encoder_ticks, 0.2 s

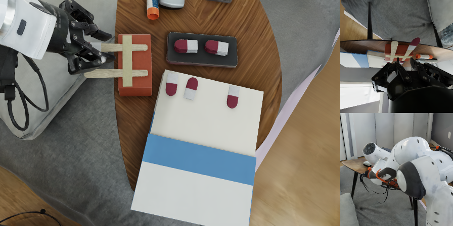R joints -7 6 -19 -119 -43 144 80, 573 -342 71, 21 -57 -79, 95 30 4, 42. Camera 299 -480 629, 27 0 -96, 10 -99 3
1973,2114,1830,694,1555,3692,2961,42

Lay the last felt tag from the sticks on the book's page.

2002,2137,1841,737,1535,3617,3029,42
